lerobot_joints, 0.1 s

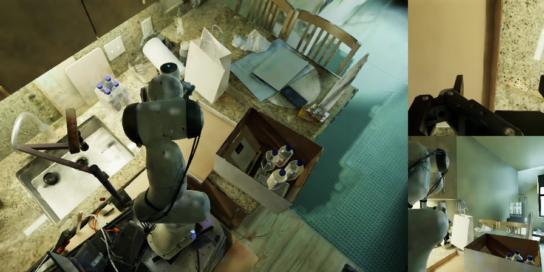R joints 41 16 4 -130 -3 147 42, 386 381 322, 1 0 -100, -10 99 0, 88. Camera -88 -205 1489, 35 30 -89, 66 -75 1
{"j1.pos": 40.8, "j2.pos": 16.2, "j3.pos": 4.0, "j4.pos": -129.6, "j5.pos": -2.9, "j6.pos": 146.9, "j7.pos": 41.7, "grip.pos": 99}

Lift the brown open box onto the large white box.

{"j1.pos": 41.8, "j2.pos": 21.4, "j3.pos": 4.0, "j4.pos": -125.0, "j5.pos": -3.2, "j6.pos": 146.9, "j7.pos": 43.1, "grip.pos": 99}
